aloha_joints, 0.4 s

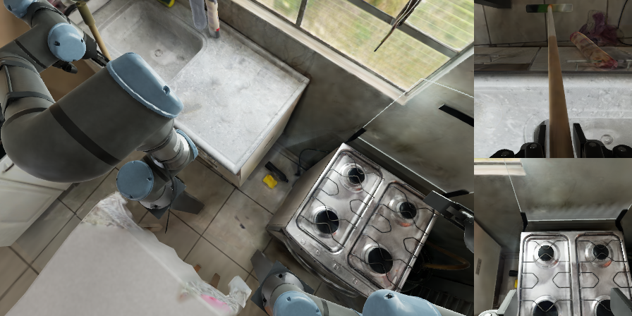R joints -71 -54 -111 -77 81 16, 379 -355 1340, 49 0 -87, 1 -100 1, 87. L joints -8 -81 -119 -71 77 -98, 243 670 1104, 21 -4 -98, 0 100 -4, 30. Camera 91 -25 1821, 22 17 -96, 61 -79 0
[-0.132, -1.419, -2.073, -1.231, 1.352, -1.713, 0.34, -1.240, -0.934, -1.938, -1.349, 1.410, 0.274, 1.00]

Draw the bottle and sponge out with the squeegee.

[-0.147, -1.400, -2.014, -1.300, 1.363, -1.728, 0.01, -1.240, -0.934, -1.938, -1.349, 1.410, 0.274, 1.00]
